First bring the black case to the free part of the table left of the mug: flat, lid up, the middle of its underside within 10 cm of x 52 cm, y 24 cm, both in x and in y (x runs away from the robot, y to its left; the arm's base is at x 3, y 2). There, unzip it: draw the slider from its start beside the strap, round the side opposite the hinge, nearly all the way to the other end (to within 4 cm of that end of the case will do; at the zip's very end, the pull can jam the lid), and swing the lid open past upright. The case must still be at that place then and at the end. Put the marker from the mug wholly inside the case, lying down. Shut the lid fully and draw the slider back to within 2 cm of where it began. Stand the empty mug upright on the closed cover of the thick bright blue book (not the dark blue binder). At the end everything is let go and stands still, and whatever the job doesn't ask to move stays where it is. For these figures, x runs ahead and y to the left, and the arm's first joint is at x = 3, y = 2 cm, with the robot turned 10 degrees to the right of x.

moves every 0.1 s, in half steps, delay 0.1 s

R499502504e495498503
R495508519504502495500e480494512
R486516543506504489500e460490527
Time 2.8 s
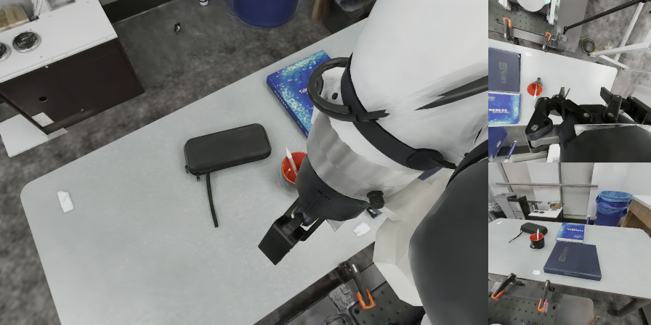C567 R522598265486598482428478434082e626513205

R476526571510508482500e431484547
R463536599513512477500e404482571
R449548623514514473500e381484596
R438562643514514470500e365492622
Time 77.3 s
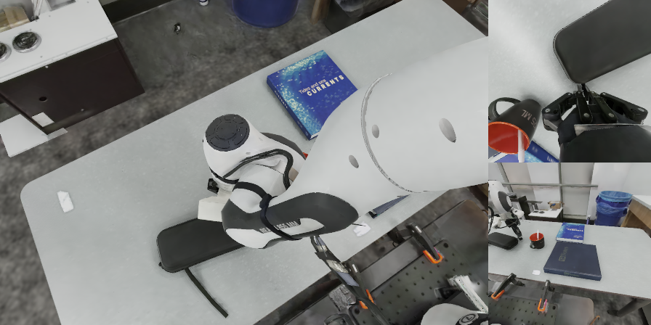C567 R500685302501600499401501512006e569536262

R533506491502516501494
R532506490502526504494
R531506487502534504494
R530506486502540504494
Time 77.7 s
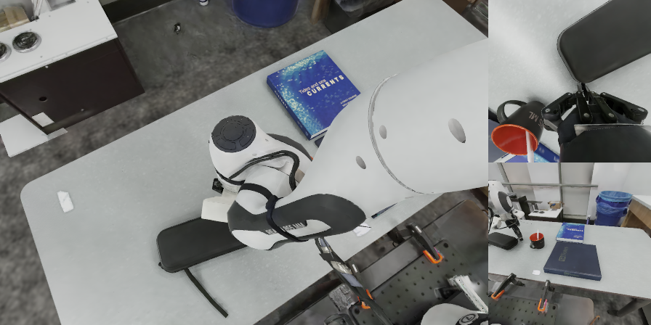C567 R503685301501600499402502518006e570535261

R526506487500530503494
R519508490502520501494
R515508491502512501494
R511508493500510503494
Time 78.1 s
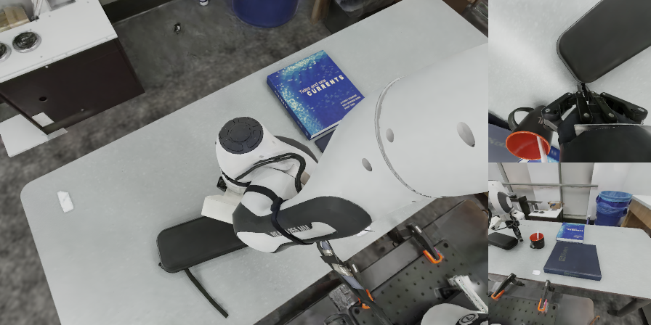C567 R505685301501600499404502529006e571534260

R511508493500508503494
R509508492500508503494
R509508492502506501494
R508508493
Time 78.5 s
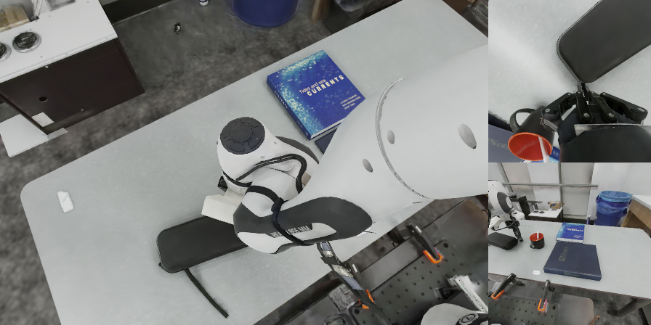C567 R506685300501600499405501531006e571534260

R507508495
R507508495
R507508495
R505508497
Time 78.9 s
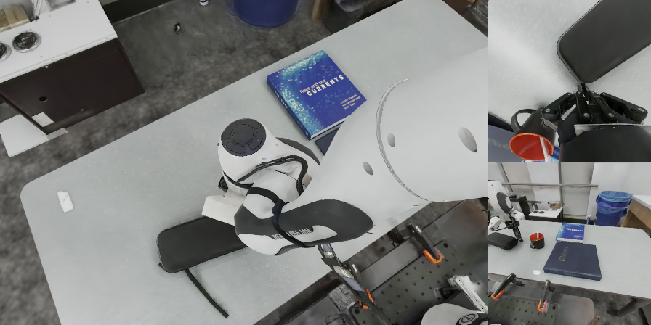C567 R506685300501600500405501532006e571533259

R504508495
R504508495
R504502495
R504496495
R501490496
R501484496
R499478494
R498470496
R497466497
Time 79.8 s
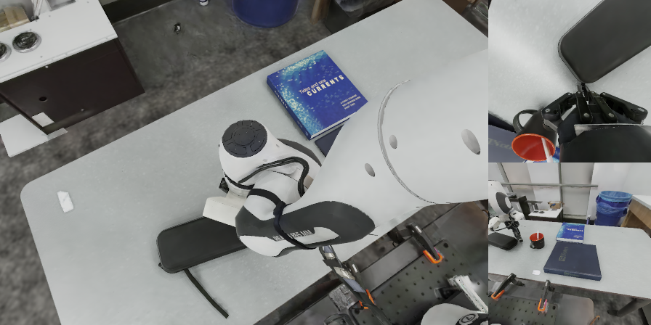C567 R506685299501600500405501532006e571533259

R496462499
R497466500
R497470500
R498476499
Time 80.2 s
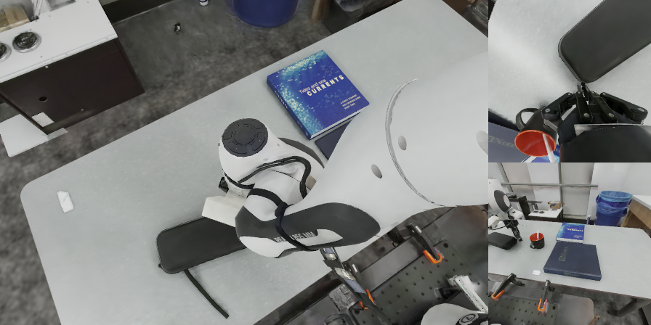C567 R506683299501600500405501532006e572532258

R500480500
R500480500
R499482502
R499486502
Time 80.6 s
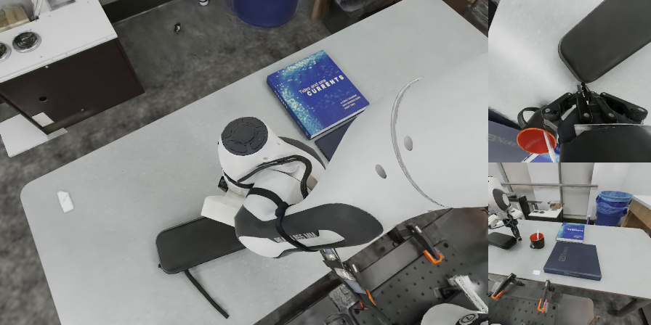C567 R506681299501600500405501533006e572531257

R502492501
hold
hold
R500504503
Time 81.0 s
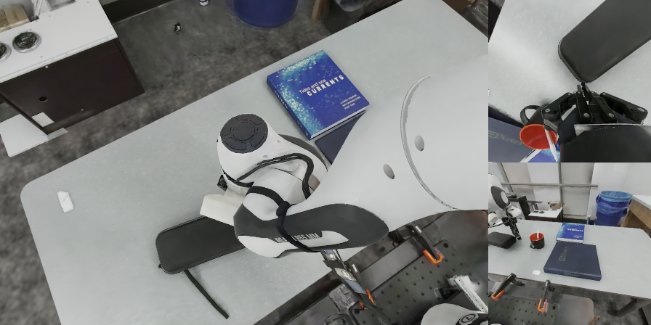C567 R506680299501600500406501533006e573530256

R500504503
R497504503
R497504503
R497504500
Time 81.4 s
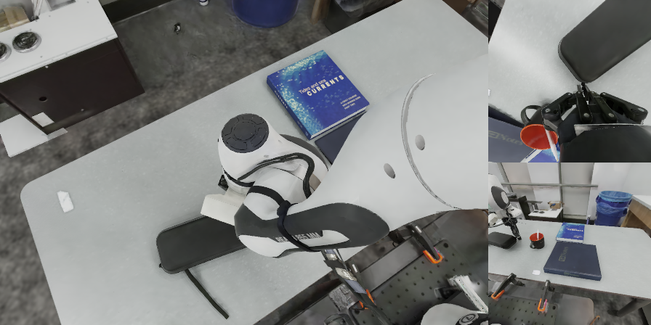C567 R506680299501600500406501533006e573530256

R497504500
R497504500
R497504500
R497504500
R497504500
R497504500
R496502502
R496502502
R496502502
R496502502
R496508505500504503494
R495514506500508503494
R495520506500512503494
R494524508502514501494
R494526508502516501494
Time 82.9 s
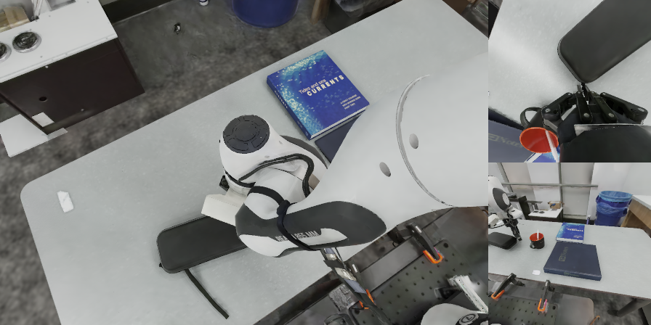C567 R507682299501600499406501535006e573531257

R492526509502518501494
R492518509502514501494
R492512509502510501494
R492504507503506503517
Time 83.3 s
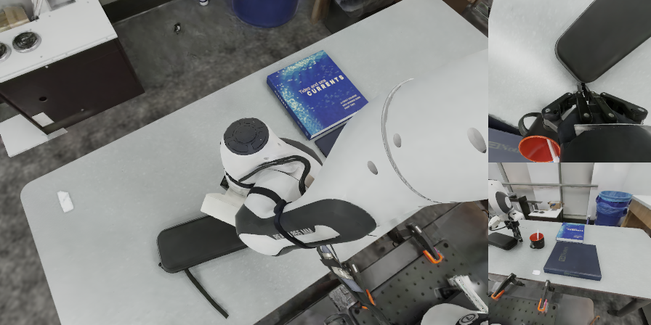C567 R507685299501600499408501540006e571533259

R493500505503506503517
R495500503502504501516
R497502503502504501508
R497502503
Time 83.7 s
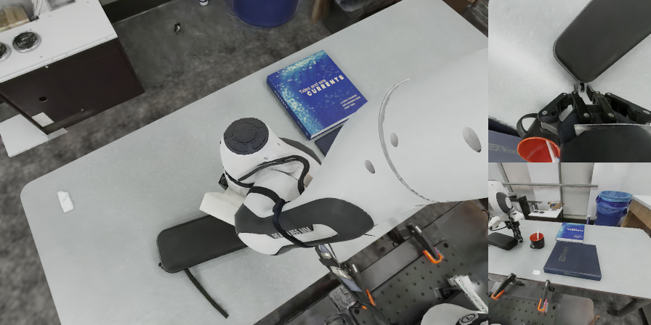C567 R506685300500600499409501542023e571533259

hold
hold
hold
hold
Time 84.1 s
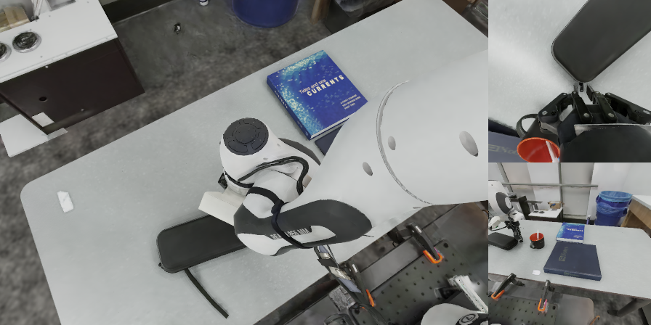C567 R506685300500600500409500542023e570533259

hold
hold
R509468520496508492507
R517436539493518484507
R515414535481534469522
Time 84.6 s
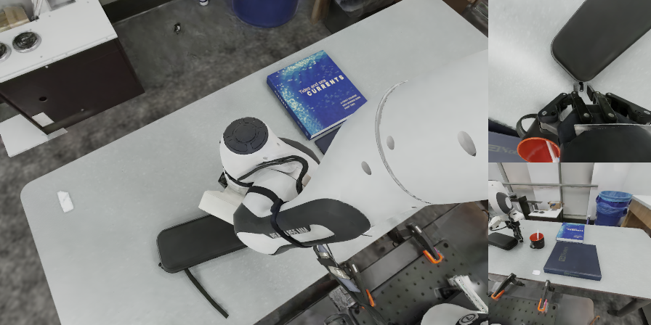C567 R506685301501600499410501544027e570533259

R509402520473548457517
R493404497464558453531
R477416481459562452523
R460446470453562454530
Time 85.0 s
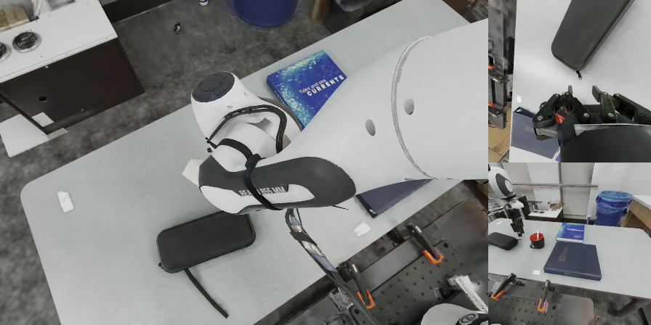C567 R508671304518597483426525563053e570534259

R448474466448562456522
R441508468443562459517
R440530469441562462508
R447548480438562468500
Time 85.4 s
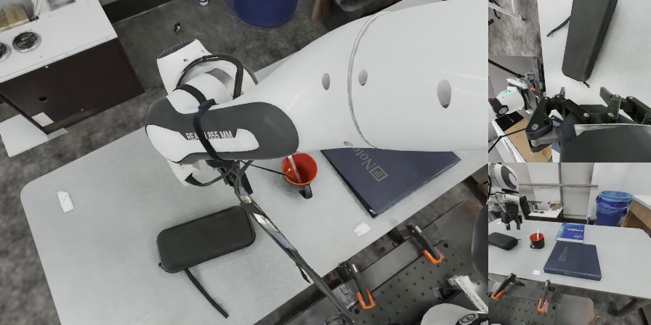C567 R501665296527584453457554572081e564545265

R456558487438562475500
R472542500454544483500
R482520509471526492500
R487494510484512497500
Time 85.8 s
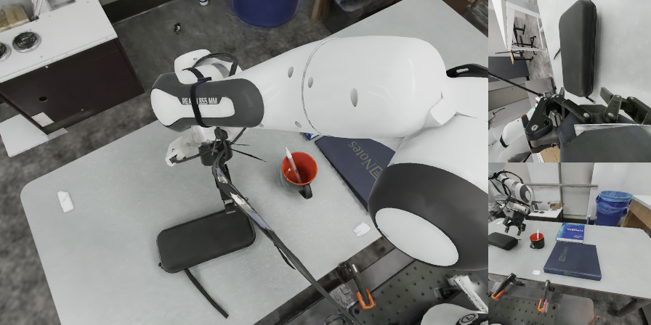C567 R496674293519566427484575564082e559565276

R486476504491504498500
R489468501
R494472501
R502484504
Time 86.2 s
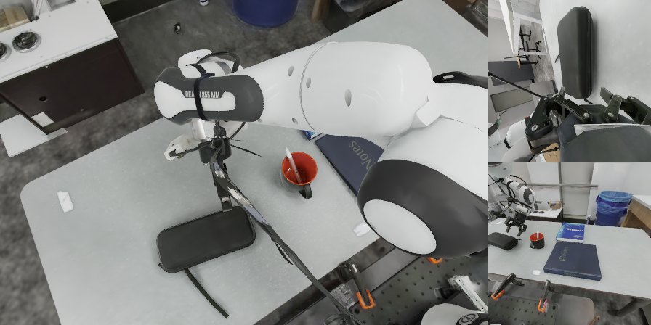C567 R494674293517563424486578561082e559570278

R506496505
R509504505
R506506502
R503506500
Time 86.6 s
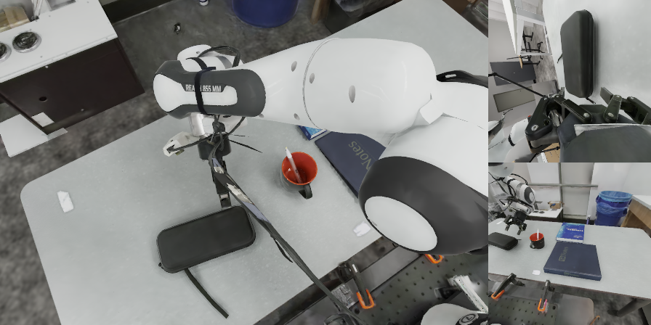C567 R494672294517561423487579560082e560570279

hold
hold
hold
hold
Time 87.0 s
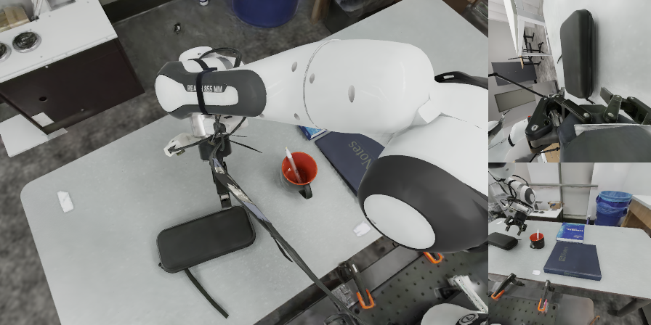C567 R494673293516561422487580559082e560571279

hold
hold
hold
hold
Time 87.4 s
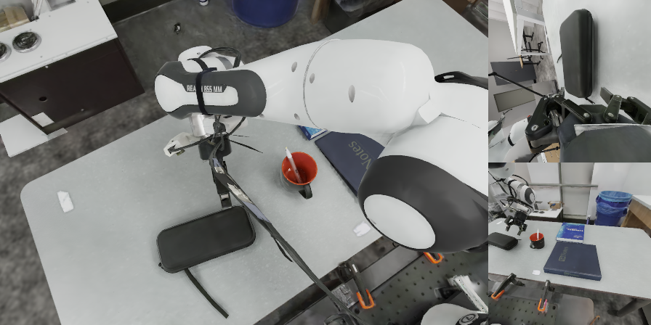C567 R494673293517561423487579560082e560571279

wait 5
R503510490
R503520477
R502528466
R499534460
R497528462
R495518468
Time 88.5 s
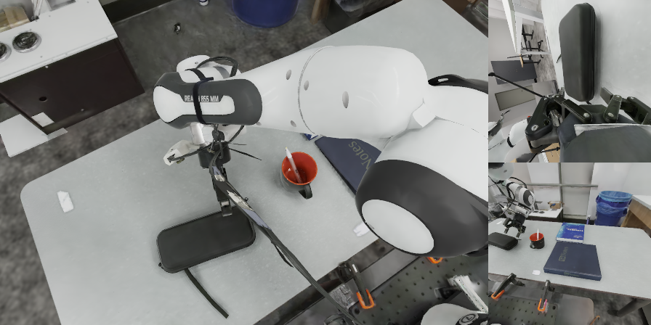C567 R494677289519560423487580559082e559571278

R494510472
R495502475
R490498477
R485494477
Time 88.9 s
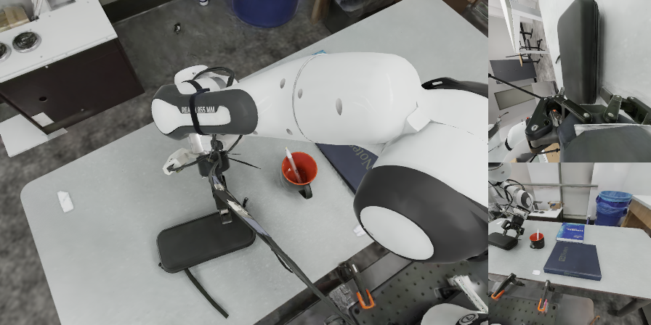C567 R494678286520561423487579559082e558570277

R480494476
R478494477
R476496475
R476496475499504504500
